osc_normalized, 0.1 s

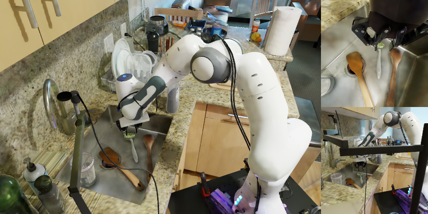R 534 362 115, 4 0 -100, 1 -100 0, 45. Camera -304 493 961, 73 -26 -63, -33 -94 0

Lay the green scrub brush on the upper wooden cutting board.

[-0.003, 0.005, -0.003, 0.000, 0.000, 0.000, -0.05]
